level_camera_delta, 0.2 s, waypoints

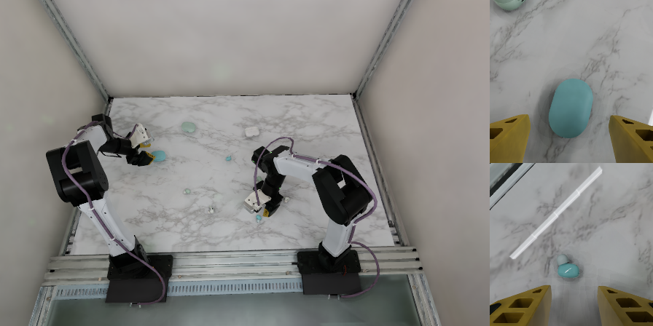R 65 901 323, -27 88 -39, -74 8 67, 38. L -352 878 549, 60 74 29, 44 -1 -90, 60. Camera 938, 1 87 50, 100 -1 0

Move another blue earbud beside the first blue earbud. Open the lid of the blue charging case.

R503495494502496507501 L500500500500500500499
